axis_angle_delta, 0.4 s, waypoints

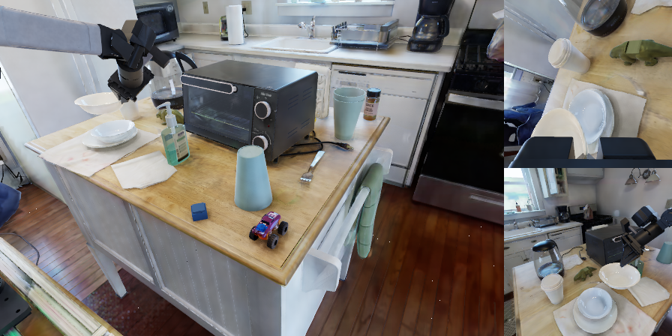R 473 172 165, 42 71 -56, 27 -69 -67, 2. Camera 7 -555 423, 70 46 -54, 52 -85 -5

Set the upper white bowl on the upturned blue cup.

position: -4.8 -15.0 9.9; rotation: 0.00 -0.05 -1.00 17.8; gripper: 0.0
